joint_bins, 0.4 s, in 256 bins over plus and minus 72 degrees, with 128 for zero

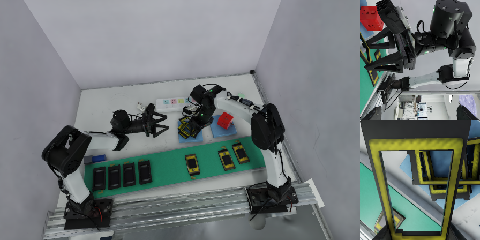R joints 37 123 103 -65 -20 -1, 314 -93 110, -14 33 -93, 60 -72 -35, 57. L joints -32 106 45 62 54 -92, 298 51 216, 6 -100 0, 1 0 100, 82. Camera -180 -6 967, 55 -1 -84, -6 -100 -3

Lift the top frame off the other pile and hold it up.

124 115 106 152 106 145 112 128 128 128 128 128 128 225
